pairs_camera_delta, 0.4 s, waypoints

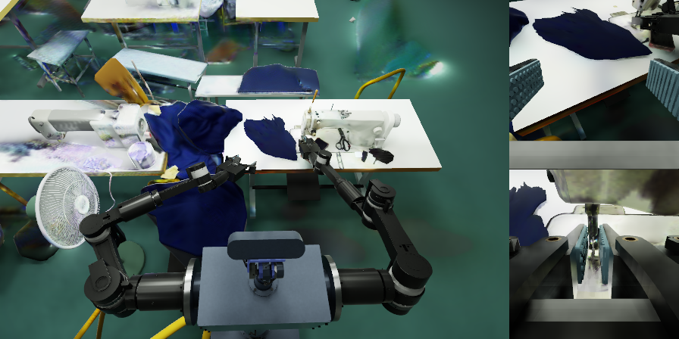R 279 -181 1565, -7 -53 84, 100 -5 5, 10. L -36 -45 1299, 41 -33 85, 89 34 -30, 84. Camera 1234, 2 -55 -84

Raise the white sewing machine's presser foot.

R: position x=-1 y=-3 z=-2 grip=+17 | L: position x=+0 y=+0 z=+0 rotation rx=+0.0 ry=-0.1 rz=-0.1
